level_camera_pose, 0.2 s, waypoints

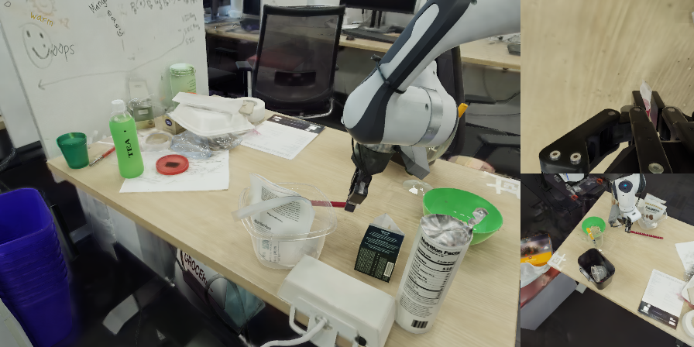R 219 483 637, -14 99 5, -29 0 -96, 12. Camera 522, 1 53 85, 100 -2 0
R555621409486599505471500404012

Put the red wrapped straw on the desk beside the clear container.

R555625410492600502471500404012
